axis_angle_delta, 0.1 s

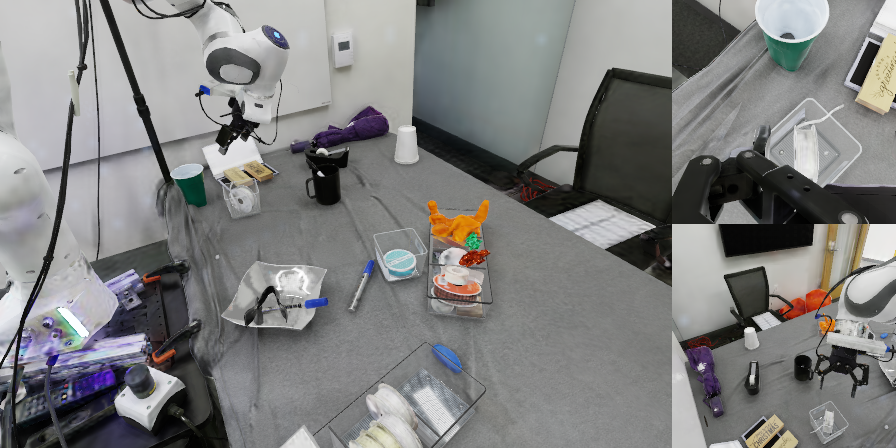R 419 321 217, -35 47 -81, 81 59 -1, 84. Camera 252 -727 635, 33 75 -57, 89 -44 -7

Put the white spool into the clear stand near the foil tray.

done
